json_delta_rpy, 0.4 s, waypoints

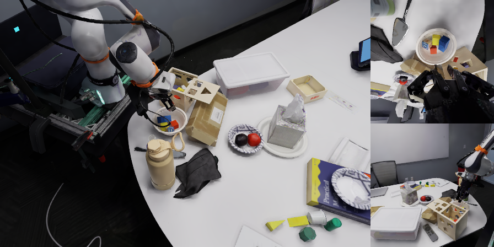R 336 -8 131, 19 35 -92, -78 62 7, 38. Camera 662 -571 834, -26 56 -79, 91 42 0

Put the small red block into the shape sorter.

{"arm": {"position": {"x": 9.6, "y": -18.9, "z": -43.4}, "rotation": {"roll": -1.4, "pitch": -4.0, "yaw": 2.7}, "grip": 0.43}}
